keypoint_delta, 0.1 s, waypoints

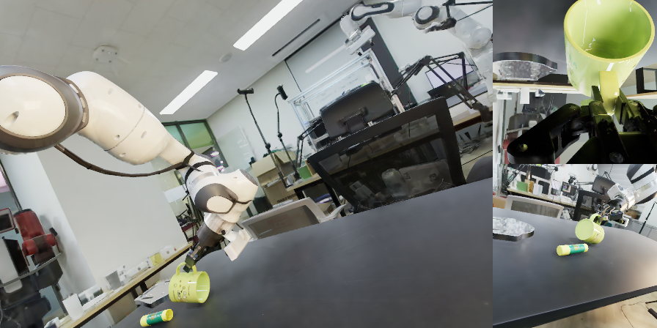R -279 168 765, -83 49 28, -32 0 -95, 17. Camera 261, 2 -5 100, 90 44 0

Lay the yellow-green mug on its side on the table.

R499501500509502518496502481
